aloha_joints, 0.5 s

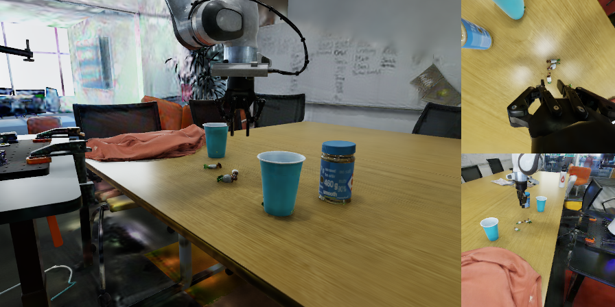R joints -21 38 14 -112 -18 148 -46, 604 -67 133, 0 -1 -100, -77 64 -1, 37. Camera 158 -759 267, 50 83 -23, 86 -51 0
[-0.370, 0.664, 0.251, -1.953, -0.309, 2.591, -0.807, 0.43]

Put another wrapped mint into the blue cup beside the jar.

[-0.336, 0.705, 0.273, -1.921, -0.340, 2.593, -0.857, 0.42]
